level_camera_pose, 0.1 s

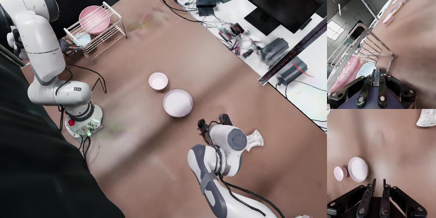R 192 905 184, -14 95 27, 41 31 -86, 26. L -551 979 750, 83 50 24, -19 65 -73, 16. Camera 1053, 0 95 32, 100 0 0
R548726296486595527541531414026 L362745437583550524481565427016

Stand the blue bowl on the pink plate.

L362744438583550523481565427000
